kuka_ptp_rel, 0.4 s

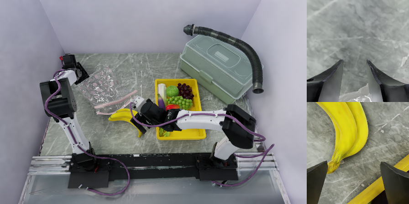R joints 66 91 53 -6 14 5, 199 48 91, 51 54 -67, 78 -61 10, 87. L joints 13 115 77 -10 -3 -22, 490 412 54, 64 19 -74, 51 -83 23, 40. Camera -206 22 942, 51 -2 -86, -2 -100 1

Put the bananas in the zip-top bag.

R: PTP_REL {A1 1.90, A2 -2.12, A3 -9.47, A4 15.22, A5 2.34, A6 -0.63}
R: GRIP(87.7)
L: GRIP(40.0)
